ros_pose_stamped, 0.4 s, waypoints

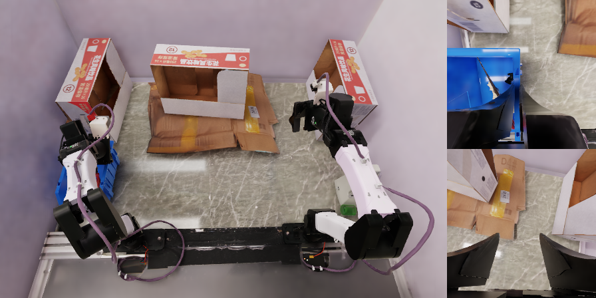R 343 -279 238, 85 19 -48, 21 -98 0, 83. L 274 406 113, 60 -2 -80, -3 -100 0, 11. Camera -191 45 943, 50 -6 -86, -5 -100 4
right_pose: {position: {x: 0.3429, y: -0.2787, z: 0.2382}, orientation: {x: -0.857, y: -0.091, z: -0.505, w: 0.055}}
right_gripper: {position: 0.0832}
left_pose: {position: {x: 0.2739, y: 0.4059, z: 0.1131}, orientation: {x: 0.949, y: -0.014, z: 0.314, w: 0.004}}
left_gripper: {position: 0.0114}

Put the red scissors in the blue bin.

right_pose: {position: {x: 0.3428, y: -0.2786, z: 0.2381}, orientation: {x: -0.857, y: -0.091, z: -0.505, w: 0.056}}
left_pose: {position: {x: 0.2709, y: 0.4029, z: 0.1131}, orientation: {x: 0.950, y: -0.022, z: 0.310, w: 0.008}}
left_gripper: {position: 0.0000}
